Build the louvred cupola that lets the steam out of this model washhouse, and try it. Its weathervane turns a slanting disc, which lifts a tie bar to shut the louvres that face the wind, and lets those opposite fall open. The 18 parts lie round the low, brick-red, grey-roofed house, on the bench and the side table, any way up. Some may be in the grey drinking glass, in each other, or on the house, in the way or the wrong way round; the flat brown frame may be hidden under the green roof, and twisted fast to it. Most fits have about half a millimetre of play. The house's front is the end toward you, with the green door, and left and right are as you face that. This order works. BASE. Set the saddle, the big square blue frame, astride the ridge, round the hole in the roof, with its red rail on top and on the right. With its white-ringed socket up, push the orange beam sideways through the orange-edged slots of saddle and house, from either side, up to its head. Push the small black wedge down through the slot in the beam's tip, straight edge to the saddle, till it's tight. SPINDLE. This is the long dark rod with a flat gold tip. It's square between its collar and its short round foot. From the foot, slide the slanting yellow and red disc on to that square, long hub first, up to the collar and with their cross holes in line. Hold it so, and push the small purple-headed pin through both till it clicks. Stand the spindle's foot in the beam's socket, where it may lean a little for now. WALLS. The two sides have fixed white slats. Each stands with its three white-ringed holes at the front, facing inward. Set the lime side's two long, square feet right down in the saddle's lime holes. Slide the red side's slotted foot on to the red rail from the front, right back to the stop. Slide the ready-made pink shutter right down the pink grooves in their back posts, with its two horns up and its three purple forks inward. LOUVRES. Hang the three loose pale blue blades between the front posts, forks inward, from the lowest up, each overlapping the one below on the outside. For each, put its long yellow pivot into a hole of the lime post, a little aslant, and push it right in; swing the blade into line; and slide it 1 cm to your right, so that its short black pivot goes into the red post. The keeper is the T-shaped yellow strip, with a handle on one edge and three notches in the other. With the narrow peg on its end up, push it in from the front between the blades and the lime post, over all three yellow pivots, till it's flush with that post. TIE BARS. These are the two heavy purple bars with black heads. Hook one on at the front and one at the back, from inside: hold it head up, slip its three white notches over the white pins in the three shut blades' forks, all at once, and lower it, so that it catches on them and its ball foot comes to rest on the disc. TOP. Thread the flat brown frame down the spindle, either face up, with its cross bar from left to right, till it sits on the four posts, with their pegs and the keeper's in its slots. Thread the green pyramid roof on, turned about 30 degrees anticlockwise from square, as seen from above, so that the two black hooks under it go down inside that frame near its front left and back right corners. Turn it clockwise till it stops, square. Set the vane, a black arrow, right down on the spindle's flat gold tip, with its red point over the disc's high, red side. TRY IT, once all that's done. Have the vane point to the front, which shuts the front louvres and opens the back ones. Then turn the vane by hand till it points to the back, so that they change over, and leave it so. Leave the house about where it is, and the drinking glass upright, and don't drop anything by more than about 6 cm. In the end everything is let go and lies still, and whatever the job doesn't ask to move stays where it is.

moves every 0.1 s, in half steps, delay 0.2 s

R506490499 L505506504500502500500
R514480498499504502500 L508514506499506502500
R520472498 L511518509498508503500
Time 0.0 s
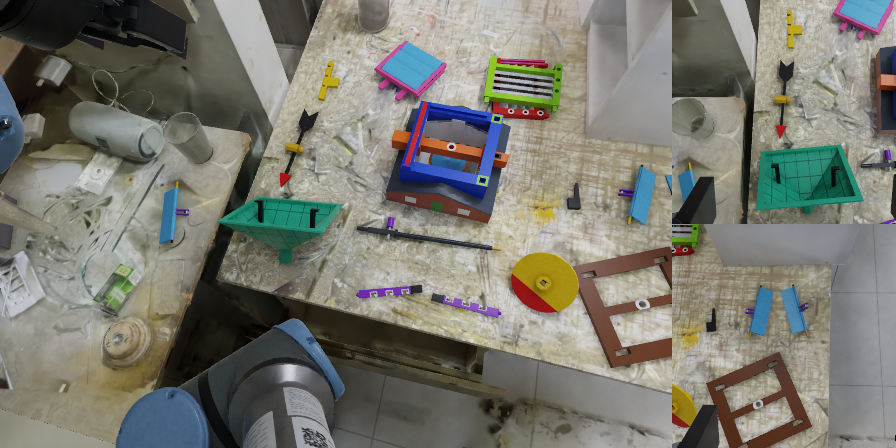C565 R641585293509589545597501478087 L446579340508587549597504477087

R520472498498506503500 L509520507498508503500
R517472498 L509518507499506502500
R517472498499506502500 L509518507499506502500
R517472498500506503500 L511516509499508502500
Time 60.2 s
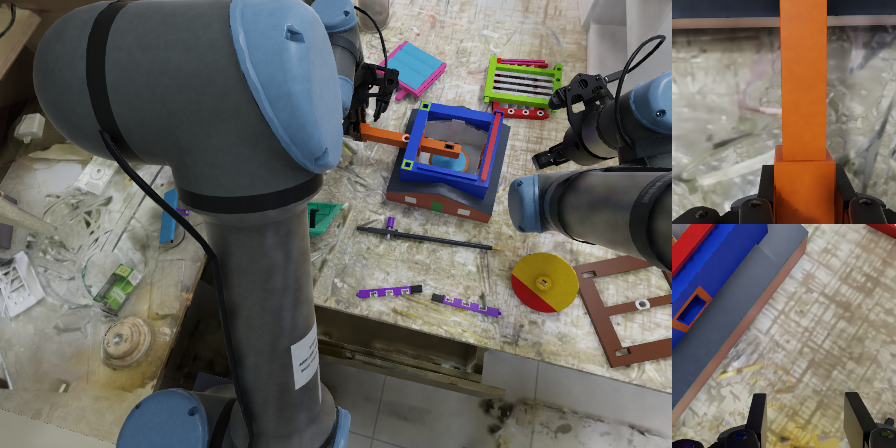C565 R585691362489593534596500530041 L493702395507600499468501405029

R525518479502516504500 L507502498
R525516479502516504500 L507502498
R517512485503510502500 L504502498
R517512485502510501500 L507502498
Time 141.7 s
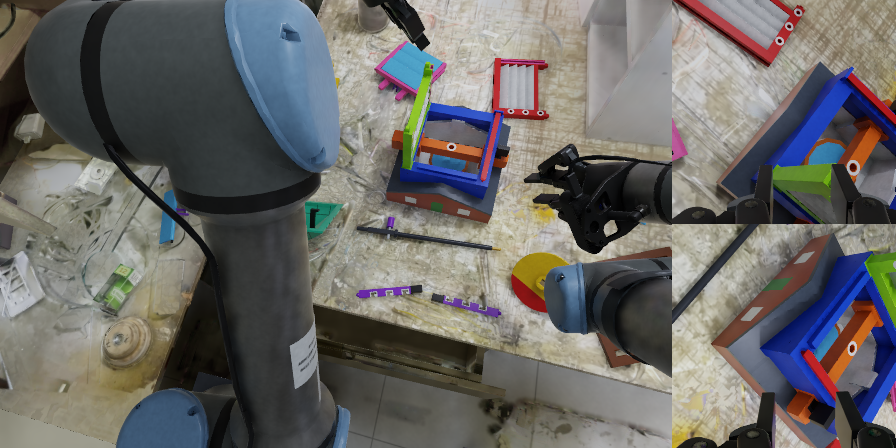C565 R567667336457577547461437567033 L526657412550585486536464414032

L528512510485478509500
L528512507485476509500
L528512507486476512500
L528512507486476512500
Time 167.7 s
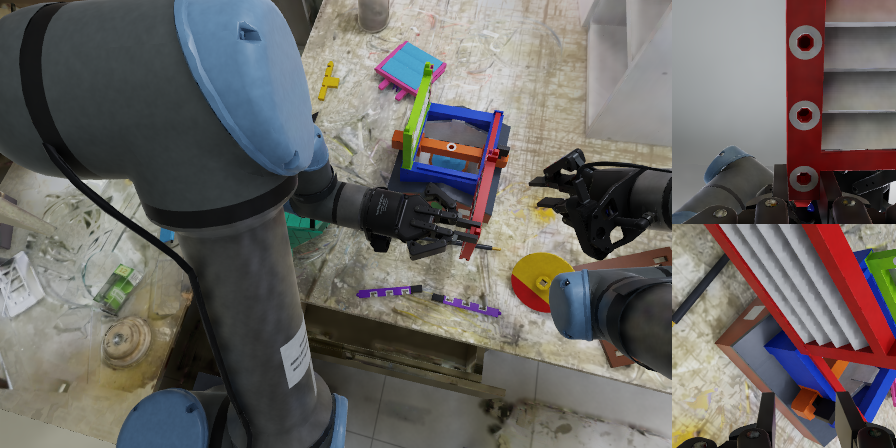C565 R567667335457577548462437567032 L541664317595495469531499595017

L502500507
L503500505
L502500504
L502500504
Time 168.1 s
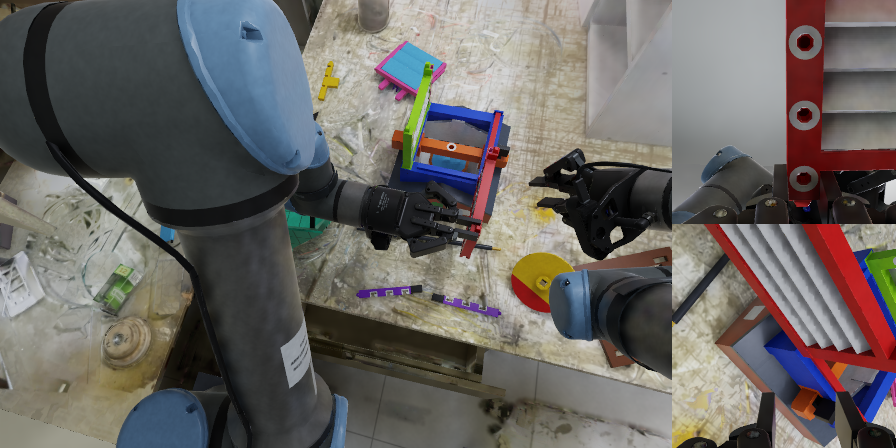C565 R567667335457577548462437567032 L541664318595495469531499595017

L501500506
L501500506
L501500506
L502502504
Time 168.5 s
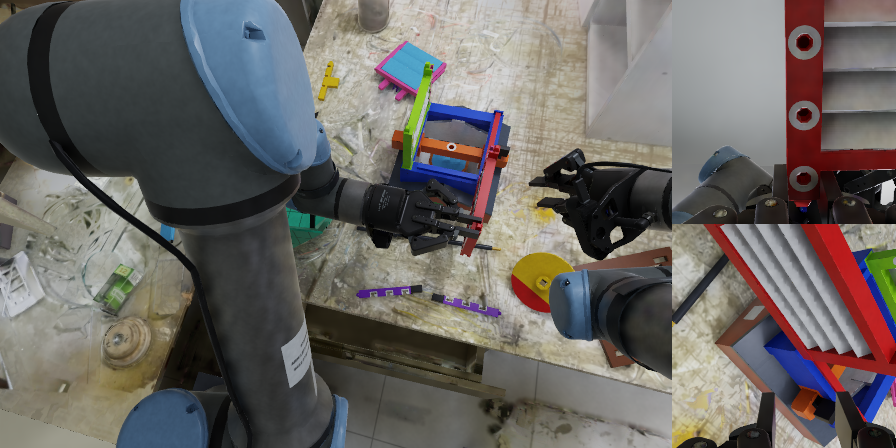C565 R567667335457577548462437567032 L542663319595495469531499595017

L502502504
L502500504
L502500507
L502500504
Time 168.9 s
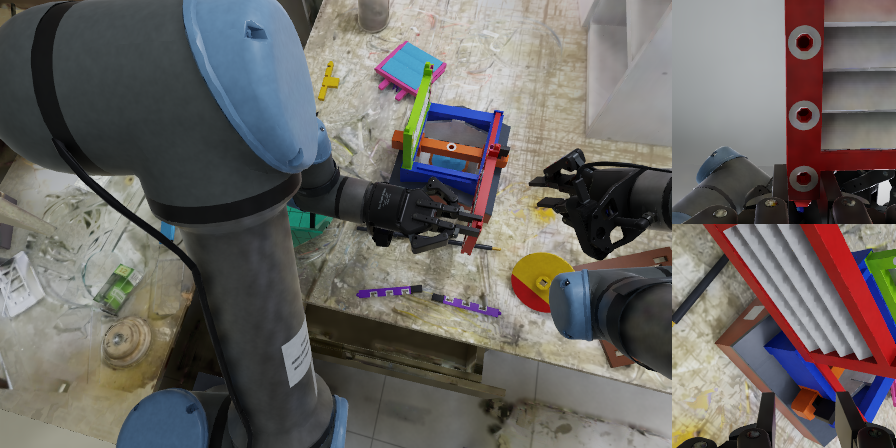C565 R567667335457577548462437567032 L542664320595495469531499595017

L502500504
L502500504
L502500507
L501500506
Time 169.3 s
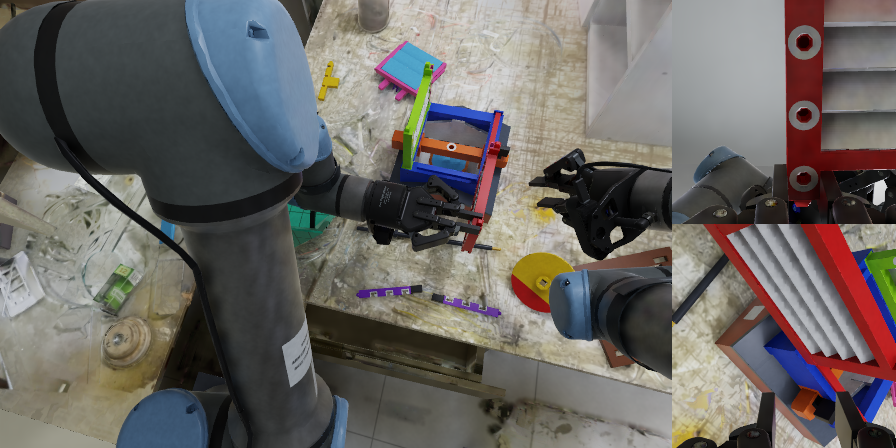C565 R567667335457577548462437567032 L542663321595495469531499595017

L502500504
L502500504
L502502504
L501500506
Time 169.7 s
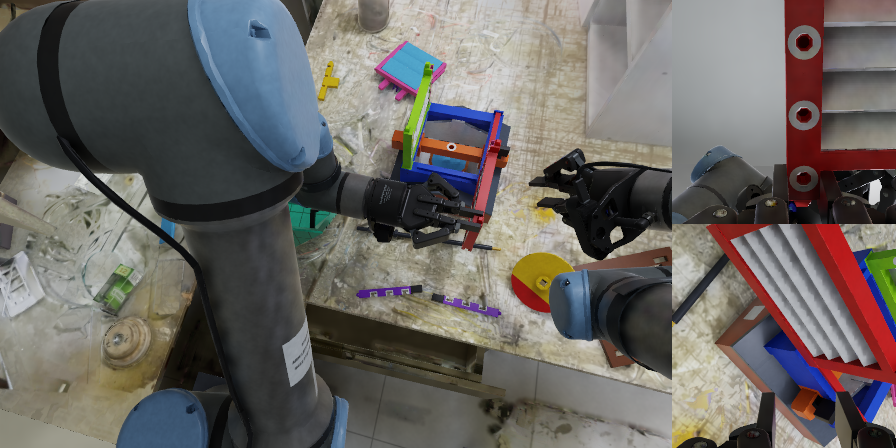C565 R567667335457577548462437567032 L543663322595495469531499595017

L501500506
L502500507
hold
hold
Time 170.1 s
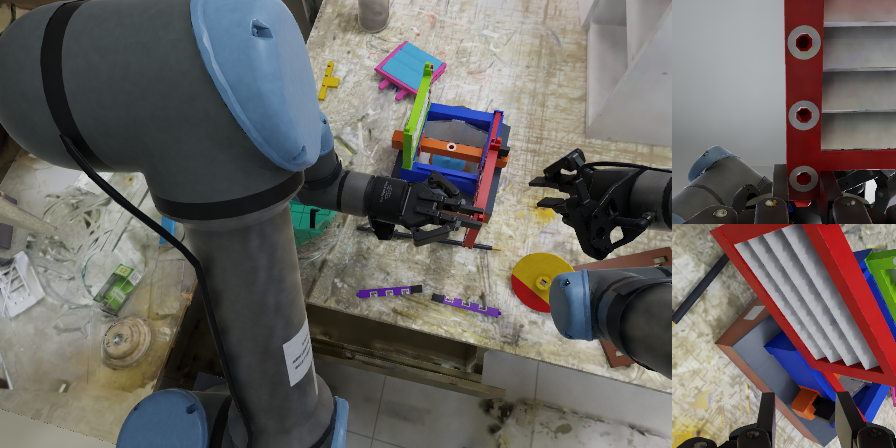C565 R567667335457577548462437567032 L543663323595495469531499595017

hold
hold
hold
L498500499500500500517
L498500499500500500517
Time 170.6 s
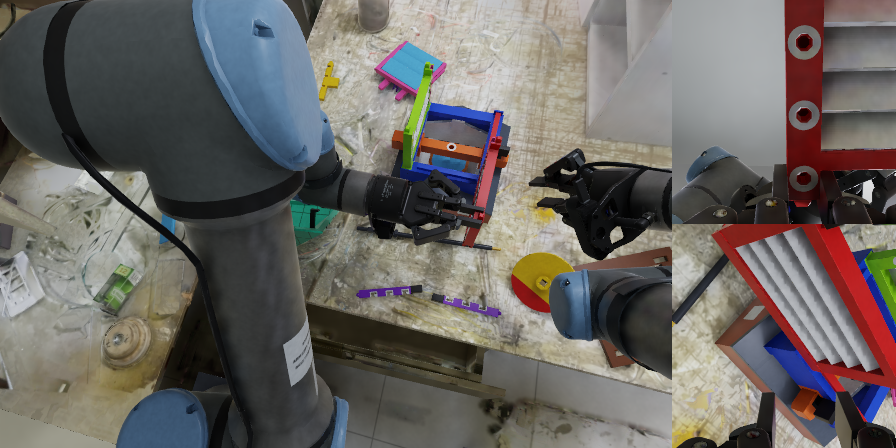C565 R567667335457577548462437567032 L543664323595495469531499595017

L498500499500500500517
L500500500500500500511
hold
hold
